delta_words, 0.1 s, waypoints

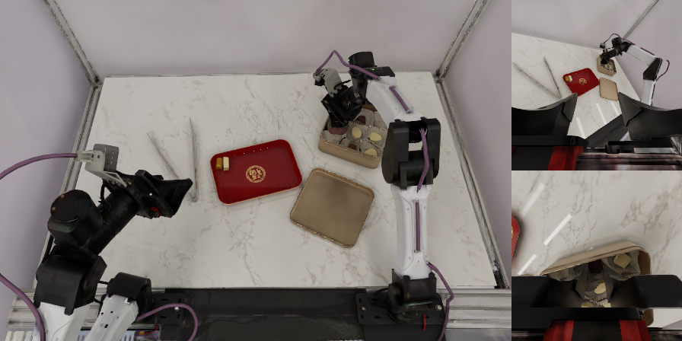R 219 919 701, -38 87 31, 64 1 77, 32. L -185 643 354, 51 13 85, 77 -50 -39, 87. Camera 955, -2 86 50, 100 3 0

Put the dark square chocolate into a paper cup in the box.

R right 2 up 47 near 3 tipaway 4 open 1 L near 1 tipaway 0
